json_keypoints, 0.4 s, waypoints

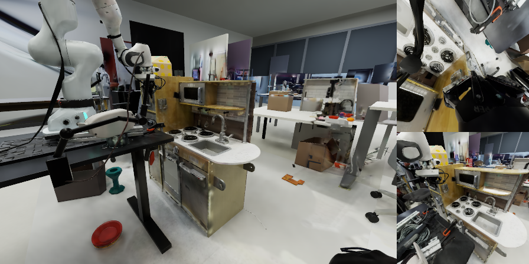R 445 198 311, 18 21 -96, -76 65 0, 0. Camera -49 -955 404, 60 74 -29, 78 -63 0
{"arm": {"points": [422.8, 172.1, 426.0, 452.4, 191.1, 310.8, 437.0, 204.4, 310.9]}}

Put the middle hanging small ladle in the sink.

{"arm": {"points": [501.6, 55.6, 349.2, 568.1, 75.0, 246.1, 522.7, 120.1, 245.1]}}
